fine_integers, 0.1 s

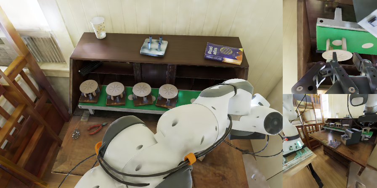R 468 -615 195, 67 -7 -74, 7 100 -3, 39. Camera -18 -202 947, 64 -1 -77, -6 -100 -4
46809,-61461,19549,768,24044,-643,3925

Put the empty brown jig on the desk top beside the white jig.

42161,-56141,21686,2042,24006,-722,3967
